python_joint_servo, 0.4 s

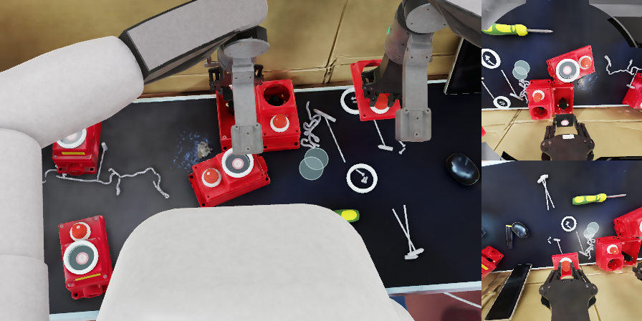R joints 103 41 -126 -79 -9 -47 55, 462 -247 123, -1 0 -100, 12 99 0, 21. L joints -87 5 109 -60 17 -28 -63, 520 -10 95, 21 1 -98, -3 100 1, 45. Camera 8 20 991, 39 -3 -92, -7 -100 0
right.servo_j([1.805, 0.718, -2.205, -1.381, -0.164, -0.827, 0.964])
right.gripper.move(0.021)
left.servo_j([-1.518, 0.080, 1.903, -1.045, 0.295, -0.483, -1.105])
left.gripper.move(0.045)

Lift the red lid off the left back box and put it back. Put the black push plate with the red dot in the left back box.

right.servo_j([1.805, 0.721, -2.205, -1.380, -0.166, -0.828, 0.963])
right.gripper.move(0.007)
left.servo_j([-1.531, 0.066, 1.931, -1.035, 0.271, -0.480, -1.087])
left.gripper.move(0.034)
